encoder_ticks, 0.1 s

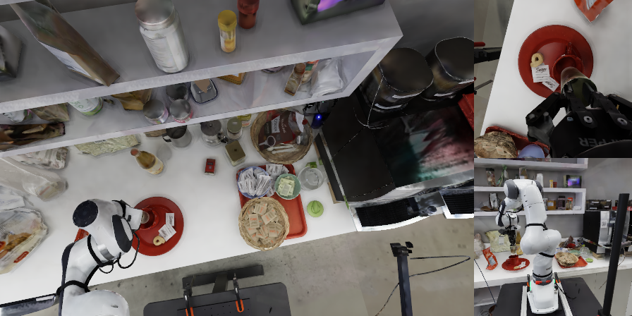R joints 38 19 -15 -118 4 136 84, 543 230 186, 1 -2 -100, 89 46 0, 27. Camera 456 -149 1209, 25 -4 -97, -15 -99 1
2476,2264,1880,705,2092,3591,3000,27

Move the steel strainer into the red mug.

2475,2260,1882,702,2094,3589,2998,45
